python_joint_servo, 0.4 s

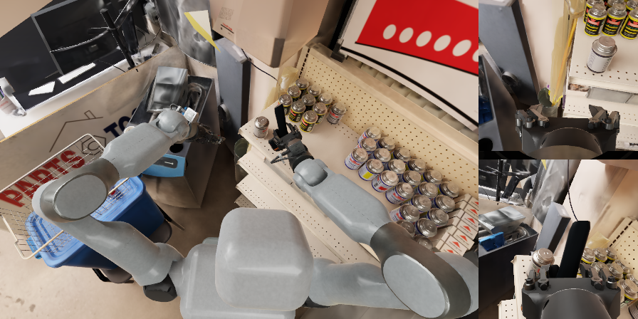R joints -62 -70 41 128 137 0 12, 541 -138 176, 87 21 -46, 40 -83 39, 53. L joints 83 64 -49 -101 -134 29 13, 554 122 93, 49 -39 -78, -59 -80 3, 89. Camera -13 -2 945, 47 2 -89, 5 -100 0
right.servo_j([-1.080, -1.224, 0.722, 2.237, 2.390, 0.004, 0.213])
right.gripper.move(0.053)
left.servo_j([1.454, 1.112, -0.856, -1.770, -2.335, 0.498, 0.229])
left.gripper.move(0.089)

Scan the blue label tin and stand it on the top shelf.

right.gripper.move(0.013)
left.servo_j([1.356, 1.099, -0.717, -1.869, -2.423, 0.456, 0.153])
